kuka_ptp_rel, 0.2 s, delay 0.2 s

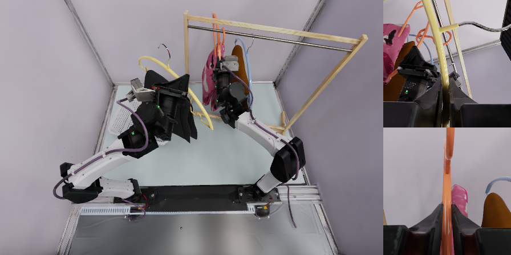R joints 36 92 79 42 30 -16, 447 -94 468, 91 4 42, 4 -100 0, 10. L joints -65 73 90 0 -56 -62, 251 45 553, 98 -14 17, -20 -21 96, 6. Camera -166 25 958, 51 0 -86, -1 -100 0

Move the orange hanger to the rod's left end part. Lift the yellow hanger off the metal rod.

R: PTP_REL {A1 0.17, A2 -0.43, A3 2.27, A4 -5.72, A5 0.90, A6 1.27}
R: GRIP(0.0)
L: GRIP(0.0)
